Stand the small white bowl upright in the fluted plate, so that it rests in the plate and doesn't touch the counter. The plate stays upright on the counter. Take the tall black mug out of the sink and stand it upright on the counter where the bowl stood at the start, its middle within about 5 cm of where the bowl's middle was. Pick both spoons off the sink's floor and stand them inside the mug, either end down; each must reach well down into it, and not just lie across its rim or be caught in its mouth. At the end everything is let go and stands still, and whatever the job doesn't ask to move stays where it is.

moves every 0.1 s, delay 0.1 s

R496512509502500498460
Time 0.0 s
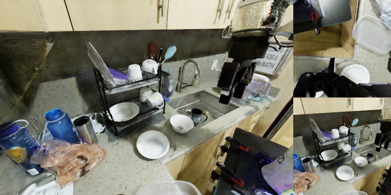C531 R561547317496598480418485445083e672482280

R492523518504500496460
R488533525506500494460
R486539530507500492468
R485540532508499491478
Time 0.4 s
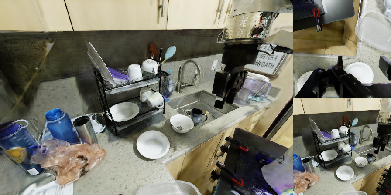C531 R558555323500599485417491445046e666479282

R485539532508499491487
R485539532508500492500
R485538532507500492500
R485537532507501492500
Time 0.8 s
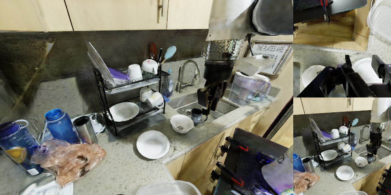C531 R554566331506599491417500444038e657475286

R484537532508501491500
R483537532508501491500
R481535531508501492500
R480535531507501492500
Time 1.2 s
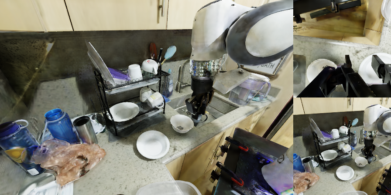C531 R552577340514599498418510444038e646472293

R480535531507501492500
R480535531507501492500
R479536532507501492500
R478537532507502492500
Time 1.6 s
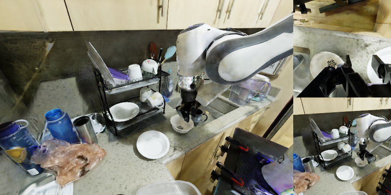C531 R548588348521598506419520445038e634472302

R478537531507502493500
R478538531507502493500
R478538531507501493500
R478537531507501493500
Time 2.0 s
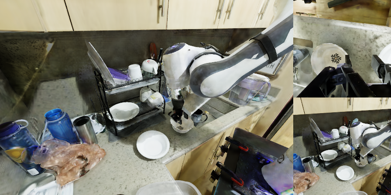C531 R544599357528595513421530447038e622474313

R477537531507501493500
R478535530506502494500
R480532528506502494500
R483527525505502495500
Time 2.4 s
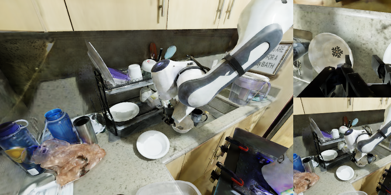C531 R539611365534592518423538449038e611479324

R487517519504502496500
R490512516504502496500
R491508514505501496500
R493506512505501496500
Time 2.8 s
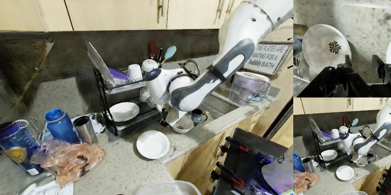C531 R537616369536591519423540450038e606483329

R494506511505501496500
R495505510504501496500
R495505510504501496500
R495505511504501496500
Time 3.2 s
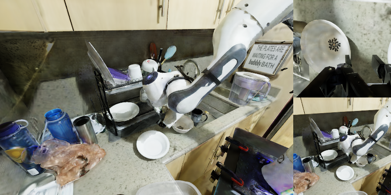C531 R536619371537590521424543451038e603485331

R495504510504501496500
R496502508504501497500
R497500507503501497500
R498498506503501497500
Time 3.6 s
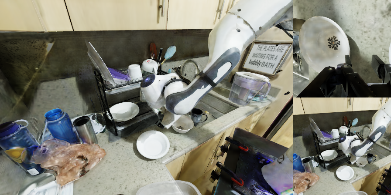C531 R535621372538590522425544451038e601487332

R499496505503501498500
R499496505503501498500
R499496504503501498500
R499497504503501498500
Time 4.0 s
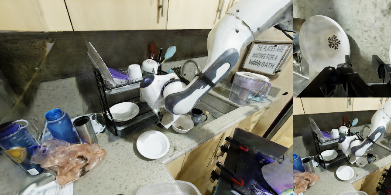C531 R535620373539589523425545452038e600487333

R499498502
hold
hold
hold
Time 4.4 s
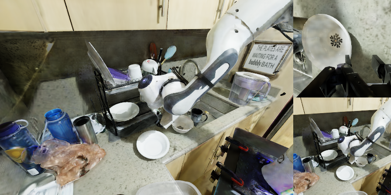C531 R535620373541588524425547453038e600487332

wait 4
R511508505
R521517510
R526528512
R525536511
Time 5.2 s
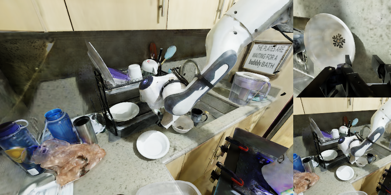C531 R540624376542587525426549454038e599489334

R520535508
R514530504
R508519501499500503500
R503510499499499503500
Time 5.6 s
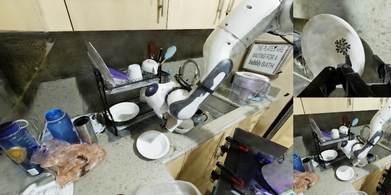C531 R544632379543587525426549454038e598490336

R501504498499499503462
R501502498499499503462
R501502498499500503465
R502502498499500503475
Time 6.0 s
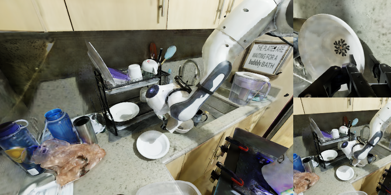C531 R543632379542587525426549453015e598491337

R503501498499500502485
R503499498499500501494
R502500498499500501494
R502500498499500500494
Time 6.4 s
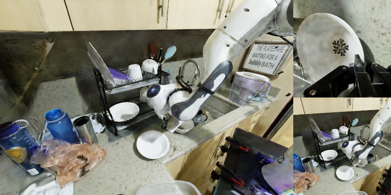C531 R544632379540588524425547453005e599490337

R500484496
R498468495
R493450493
R490436491
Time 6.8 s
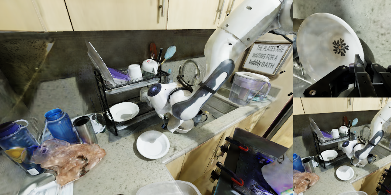C531 R543629378539589524424546454005e601488335

R493446492
R496461494
R500479496
R502490496498499497494
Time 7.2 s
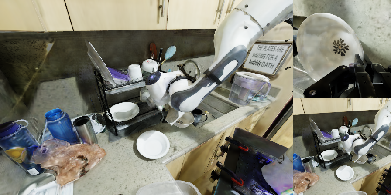C531 R541617377538589526424546454005e605484331

R502494496498499497494
R501494497498499497494
R500493497
R498493498
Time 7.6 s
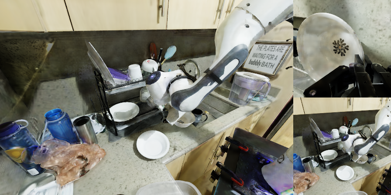C531 R542617376540588524425547453005e605484330

R497494500
R497496501
R498499501
hold
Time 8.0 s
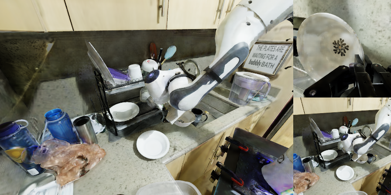C531 R541615376540588524426547452005e605483330

hold
R501502501
R500502501
hold
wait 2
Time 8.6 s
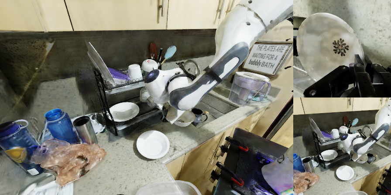C531 R541615376541588524426547453005e604484329

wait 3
R487502492
R475502483
R465501476
R459501472
R456502470
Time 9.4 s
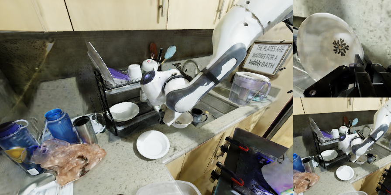C531 R534615370540588525427547451005e601485329

R456503471
R456503472501503500494
R457503473501503500494
R457503473501503500494
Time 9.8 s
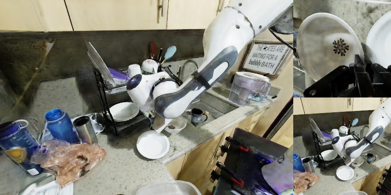C531 R520615360540588525427547450005e593490328

R457503473500503500494
R456503473500504500494
R456503473500504500494
R456506474501504500494
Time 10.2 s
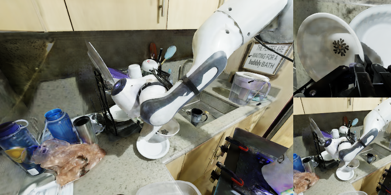C531 R509616352540588525427547450005e586496327

R456509474501503500494
R468509482501503500494
R474517487500504500494
R481522493501504500494
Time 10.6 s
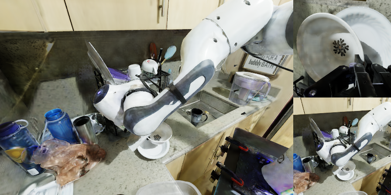C531 R500619345540588525427547450005e579503326

R484524496501504500494
R488524498501503501494
R490521500502503501494
R492517503502503501494
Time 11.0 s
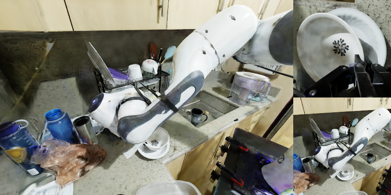C531 R498625343541588524427547450005e576507326

R492513504503502502494
R492511505503502502494
R492511505503502502494
R492509505503502503494
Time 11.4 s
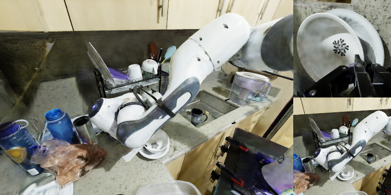C531 R498629343542588523427548451005e574510326

R492509505503501503494
R492509505503501503494
R493507506503501503494
R493505506503501503494
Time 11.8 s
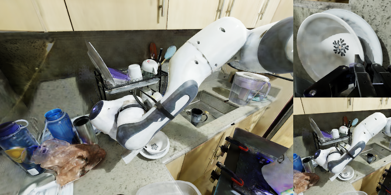C531 R498631343542588523427548451005e574511326

R493503506503501503494
R493502506503501503494
R493501506503501503514
R494502505503501502510
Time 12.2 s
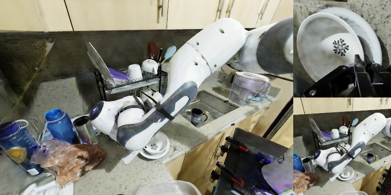C531 R497631344541588524426547452010e573512326

R496502503502501501510
R498502501
R499503500
R500502499
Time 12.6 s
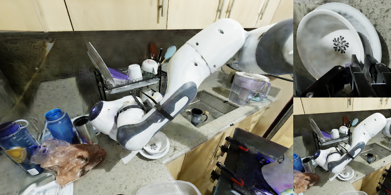C531 R496631344541588525426548453016e573512326

hold
hold
hold
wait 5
R496481498499500501518
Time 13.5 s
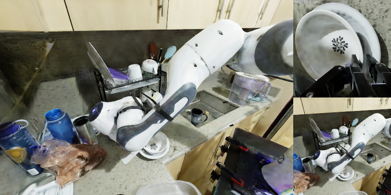C531 R496631344540588525426548453017e573512326

R492461496499500501518
R505460506498500502515
R522464514497500501505
R538474521496500501500
